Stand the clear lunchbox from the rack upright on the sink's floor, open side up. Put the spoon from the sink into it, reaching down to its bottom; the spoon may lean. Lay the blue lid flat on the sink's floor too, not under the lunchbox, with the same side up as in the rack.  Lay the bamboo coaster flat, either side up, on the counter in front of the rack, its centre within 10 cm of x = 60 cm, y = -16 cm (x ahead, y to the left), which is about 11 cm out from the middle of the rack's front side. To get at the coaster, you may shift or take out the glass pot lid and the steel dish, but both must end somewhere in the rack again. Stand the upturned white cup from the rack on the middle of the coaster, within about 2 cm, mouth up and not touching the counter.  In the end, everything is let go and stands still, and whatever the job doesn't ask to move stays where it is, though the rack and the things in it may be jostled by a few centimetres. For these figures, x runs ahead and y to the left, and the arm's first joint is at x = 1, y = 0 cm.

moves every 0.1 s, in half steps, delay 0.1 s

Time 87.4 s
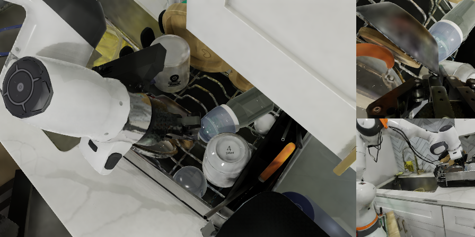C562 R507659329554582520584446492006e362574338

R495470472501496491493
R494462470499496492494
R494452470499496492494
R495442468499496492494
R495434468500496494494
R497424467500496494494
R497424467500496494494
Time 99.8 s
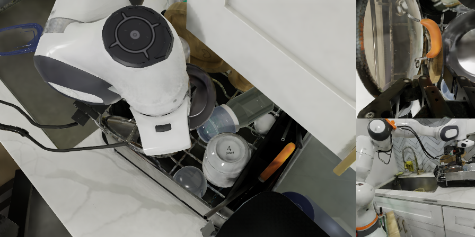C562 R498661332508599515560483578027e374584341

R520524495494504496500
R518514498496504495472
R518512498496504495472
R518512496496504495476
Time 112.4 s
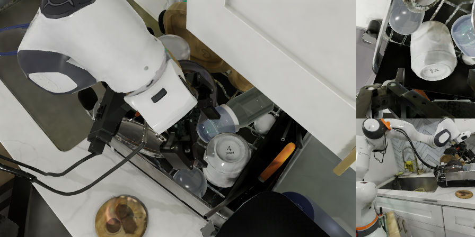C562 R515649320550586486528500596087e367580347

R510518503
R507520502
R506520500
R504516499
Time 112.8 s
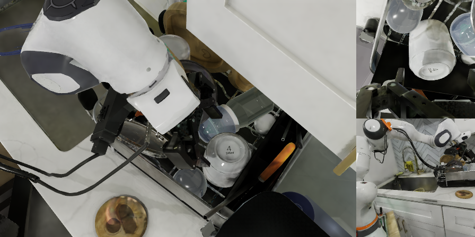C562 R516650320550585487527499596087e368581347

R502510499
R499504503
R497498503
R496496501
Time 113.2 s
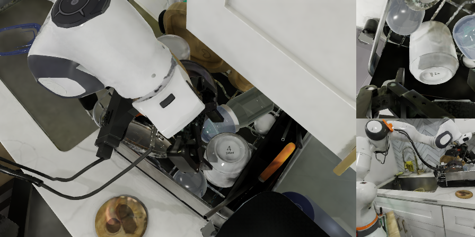C562 R517652320549586486526500596087e370583348

R496496499
R496498499
R496498499
R496498499
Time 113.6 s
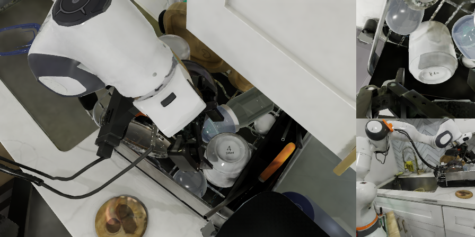C562 R517652320549586487526500597087e370583348

R496498499
R496498499
R496498499
R504510501
R513522500
R520534497
R527544497
R533548493
R538548493
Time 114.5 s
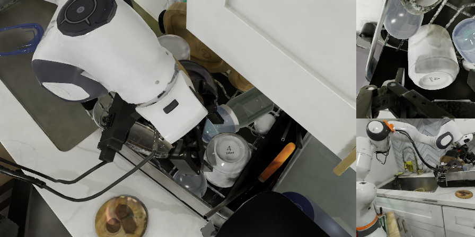C562 R518655320548587489526498597087e371584347

R540544493
R538540493
R538536493496500495500
R538532493496500495500
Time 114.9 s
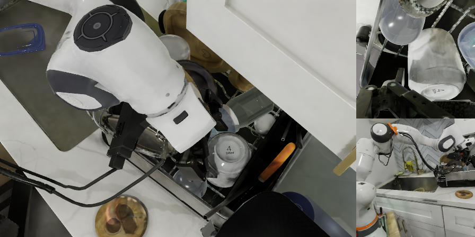C562 R520661319547588489526498597087e375587347

R532524493495502493500
R528516495495502493500
R524510496495500493500
R522506497495500493500
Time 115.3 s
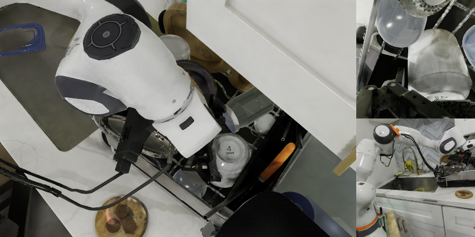C562 R522664319547588489526499597087e377589348

R520504497498500494500
R520506497498500494500
R516506497
R512506498
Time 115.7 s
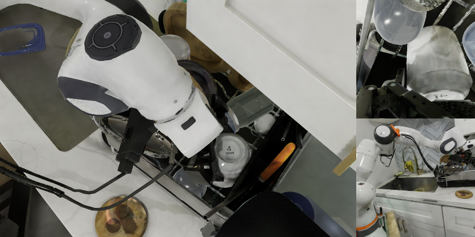C562 R523664319548587488526499597087e378590348

R506504500
hold
hold
R498496501
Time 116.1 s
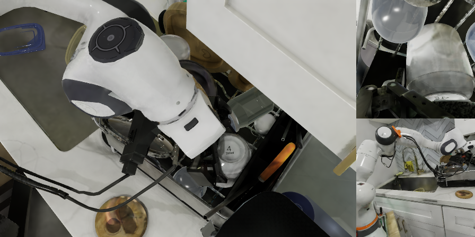C562 R525665318549586487526499597087e379591348

R497496499
hold
hold
hold
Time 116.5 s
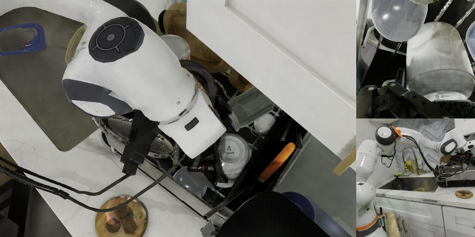C562 R525665318549586487526499597087e379591348

R496500501
R496500501
R496500501
R496500501500500500460
R496500501500500500460
R496500501500500500460
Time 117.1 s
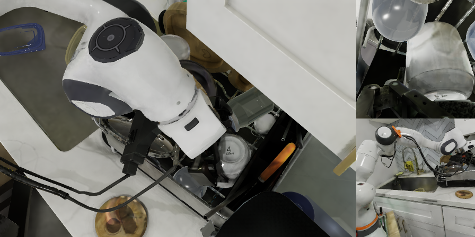C562 R525665318549586487526499597082e379591348

R496500501500500500460
R496500501500500500460
R496500501500500500460
R496500501
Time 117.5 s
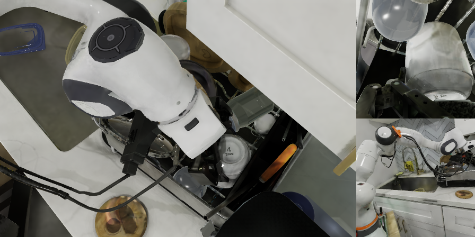C562 R525665318549586487526499597081e379591348

R496500501
R496500501
R496500501
R496500501
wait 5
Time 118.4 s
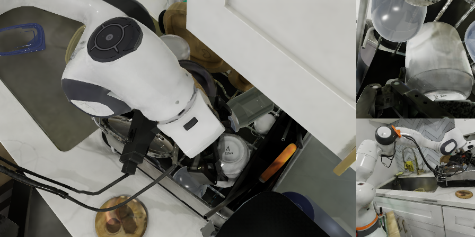C562 R525665319549586488526499597081e379591348

R495472498498498501490
R490444495498496501490
R485416494498492501490
R482394491501488502490
R468384486501480502490
R455380480499474504490
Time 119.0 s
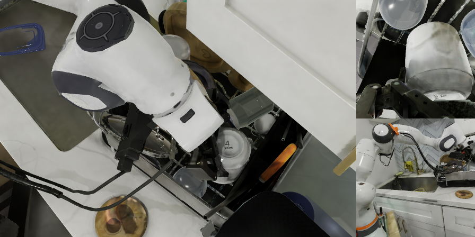C562 R524658318550586488524499597081e376588347

R438390467499464503490
R422404457499458503490
R409434438499448503490
R398458425499440504490
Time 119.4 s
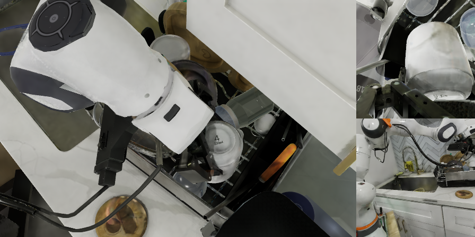C562 R516642313552585497506500600081e368578339

R394474414501434504490
R395480411503432501490
R398484425504432499490
R402490439505432496490
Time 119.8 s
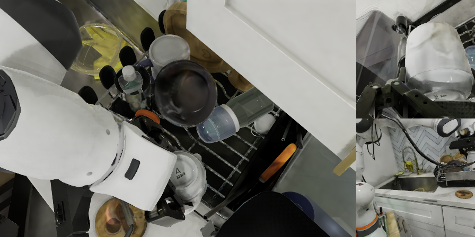C562 R501640299547587512474501597081e358571327

R402508468505436496490
R402526492505440496490
R406550516505446496490
R409564531505452496490
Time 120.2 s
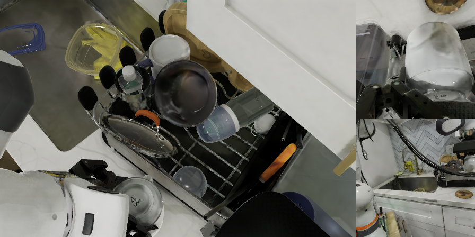C562 R485645293540587527445500583081e351567319

R431576528505464496490
R452582521503474497490
R480588505502488495490
R502594493500496494490
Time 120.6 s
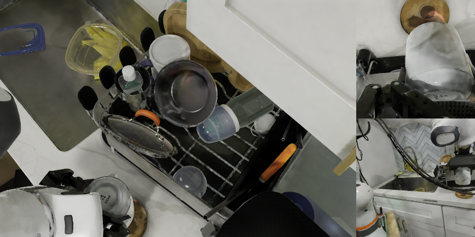C562 R472659299533587537429497570081e347566317

R517566481498502494490
R525536474494504496490
R528508471494506496490
R531488472496506495490
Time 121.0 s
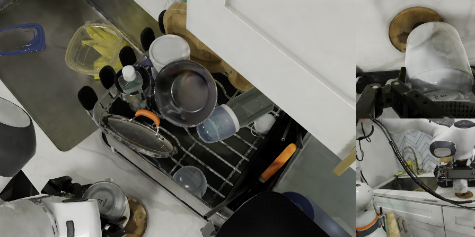C562 R469671300532586539427497568081e350567319

R529482473498506494490
R529480473498506494490
R526484476497504497490
R522488484
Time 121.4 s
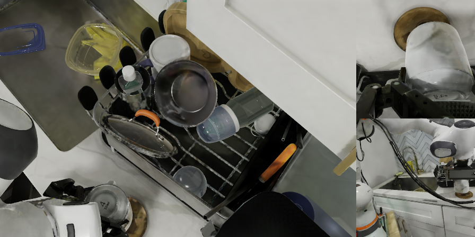C562 R471671299534586538428498569081e350567319

R514496493
R508504499
R501506502
R497504503
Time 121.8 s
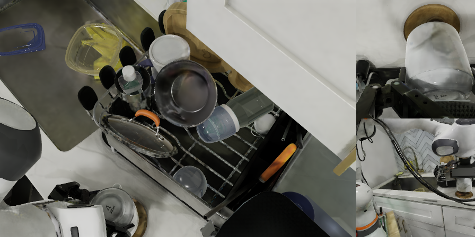C562 R474669297536586536428500570081e352567319

R496500501
R494496502
R496494501
R495494504
R495494504
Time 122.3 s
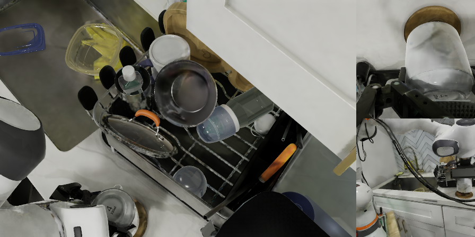C562 R474670297535587536428500569081e353568320

R497496503
R497496503
R496496501
R496496501
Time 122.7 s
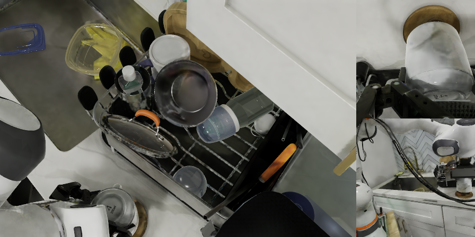C562 R474670297534587536428500569081e353568320

R496496501
hold
hold
R496502499
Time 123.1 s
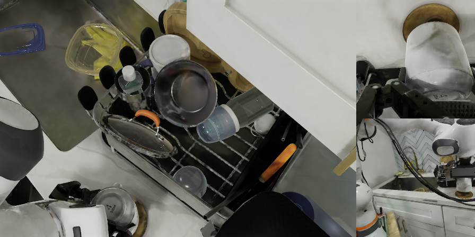C562 R474669297535586537428499570081e352568320

R496504499
R496504499
R499520503
R501536504
R504546505
R510554505
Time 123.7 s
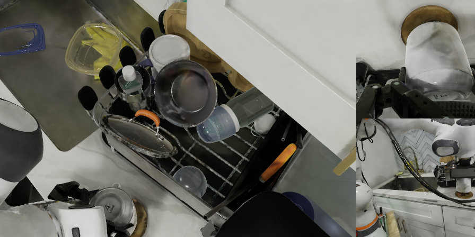C562 R473670297534586537428499570081e352568320

R514552504
R515550499
R515538495496498495490
R514526493496498495490
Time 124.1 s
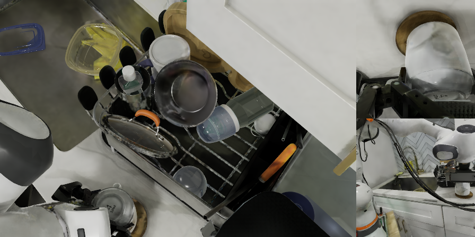C562 R473676299533586538429496570081e355569321

R514518491495500493514
R514512491495498493506
R514510491495498493506
R514512491495498493500
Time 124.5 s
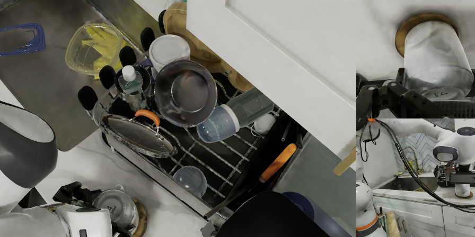C562 R473677299533586538429496570086e356569322

R510512492494500496500
R506514494
R502514495
R499512496
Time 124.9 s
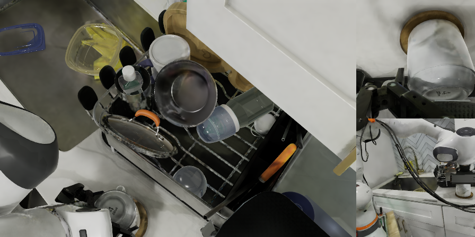C562 R474677298536586537429499570087e357570322

R499510496
R497504499
R501500502514500487500
R501496504531500472500
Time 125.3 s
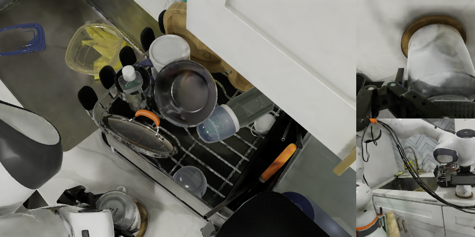C562 R474679298535586536429500570087e358570323

R499496503542498462500
R492498503547498458500
R493494505548496456500
R497492510548496454500
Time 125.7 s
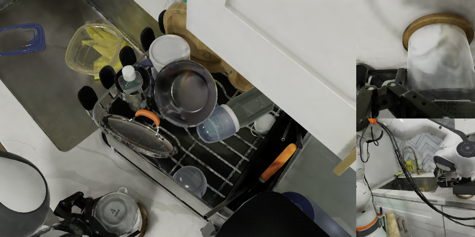C562 R476679297549573548430500571087e359571320

R498490513548496454500
R501492515548494454500
R501492515548494454500
R500494513548494454500
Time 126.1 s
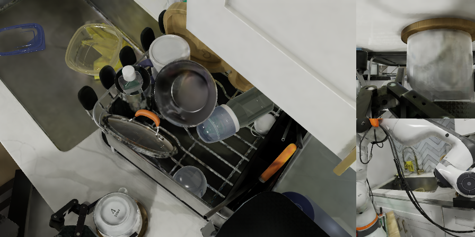C562 R476679298565542564430500571087e366574316

R499494511549496453500
R499494511549496451500
R499494509534494465500
R499494509521494480500
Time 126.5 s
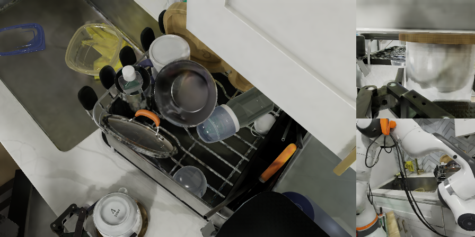C562 R476679298571511569430500572087e375582312

R503488509509492490500
R506476513506492494500
R506472513504492494500
R502476512505494496500
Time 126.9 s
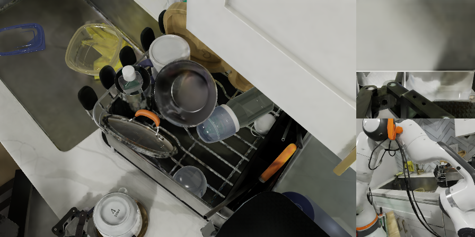C562 R476681298571504570430500572087e380586310

R499484509506494498500
R496490506
R497496503
hold
